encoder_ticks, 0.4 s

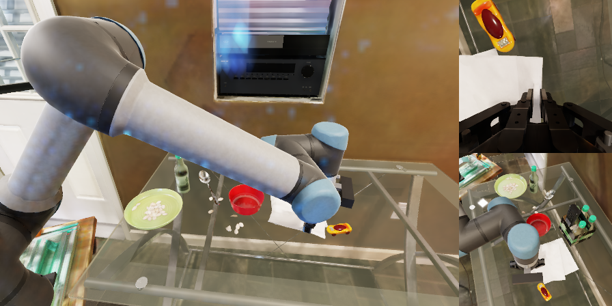R joints -197 -49 81 239 -90 27, 718 -81 51, 0 0 -100, -70 -72 0, 9. Camera 342 -405 549, 33 80 -50, 92 -39 -1
-195,1485,2967,4768,1022,2357,9

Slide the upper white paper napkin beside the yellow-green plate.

-200,1466,2974,4777,1022,2351,0
